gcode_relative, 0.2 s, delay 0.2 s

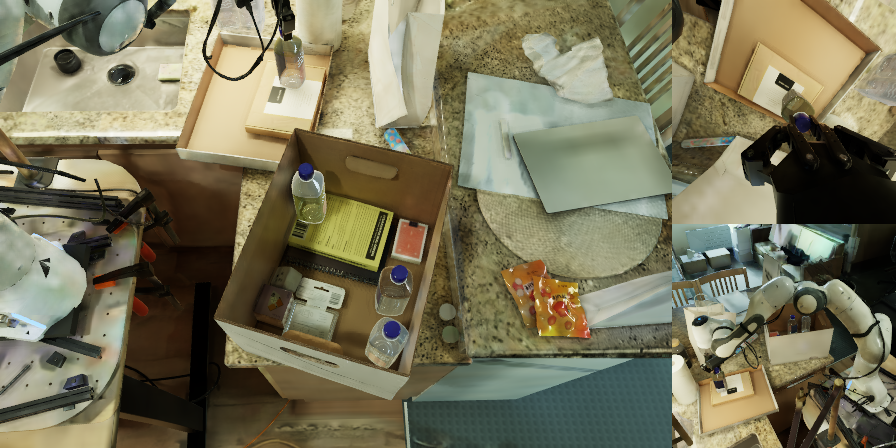R 445 584 197, 4 1 -100, -28 96 0, 30. Camera 499 -314 976, 3 45 -89, 100 -7 1

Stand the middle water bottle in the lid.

G91 G1 X-0.3 Y-0.3 Z12.1 A0.0 B0.0 C0.0 S57.0
